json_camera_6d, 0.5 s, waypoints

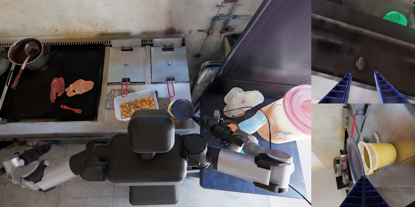R 219 79 999, -67 -46 59, 28 57 77, 2. L -730 272 1127, 6 -20 98, -95 29 11, 45. Camera 1279, 0 -35 -94
{"right": {"position": [0.219, 0.079, 0.999], "rotation": [0.686, -0.681, 0.255, 0.283, 0.573, 0.769], "gripper": 0.002}, "left": {"position": [-0.730, 0.272, 1.127], "rotation": [0.311, 0.934, 0.175, -0.949, 0.294, 0.115], "gripper": 0.045}}

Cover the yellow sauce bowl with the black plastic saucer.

{"right": {"position": [0.201, 0.067, 1.001], "rotation": [0.643, -0.715, 0.275, 0.292, 0.560, 0.775], "gripper": 0.000}, "left": {"position": [-0.730, 0.272, 1.127], "rotation": [0.311, 0.934, 0.176, -0.949, 0.295, 0.114], "gripper": 0.045}}
